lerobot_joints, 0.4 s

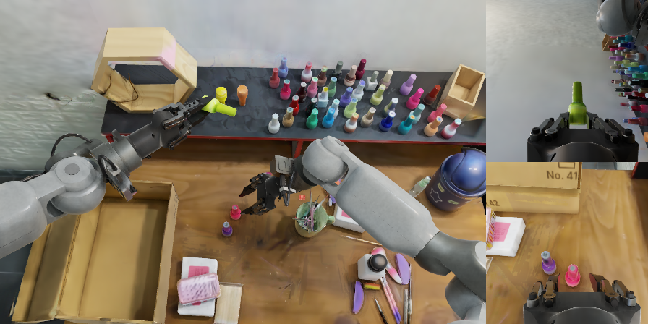R joints -12 52 -37 82 14 -25 -60, 475 -3 84, -5 58 -82, 100 8 0, 49. L joints 149 23 -99 -114 8 -1 -14, 552 64 433, 63 -77 -6, -7 2 -100, 27. Camera 109 -12 1076, 44 1 -90, 2 -100 0
{"right_j1.pos": -11.9, "right_j2.pos": 51.9, "right_j3.pos": -37.0, "right_j4.pos": 81.9, "right_j5.pos": 14.3, "right_j6.pos": -24.7, "right_j7.pos": -60.5, "right_grip.pos": 54, "left_j1.pos": 148.6, "left_j2.pos": 22.9, "left_j3.pos": -99.4, "left_j4.pos": -114.1, "left_j5.pos": 8.1, "left_j6.pos": -1.1, "left_j7.pos": -13.9, "left_grip.pos": 30}

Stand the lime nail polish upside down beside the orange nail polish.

{"right_j1.pos": -11.9, "right_j2.pos": 51.9, "right_j3.pos": -37.0, "right_j4.pos": 81.9, "right_j5.pos": 14.3, "right_j6.pos": -24.6, "right_j7.pos": -60.5, "right_grip.pos": 55, "left_j1.pos": 147.9, "left_j2.pos": 33.8, "left_j3.pos": -93.1, "left_j4.pos": -104.6, "left_j5.pos": 22.6, "left_j6.pos": 1.7, "left_j7.pos": -12.1, "left_grip.pos": 0}
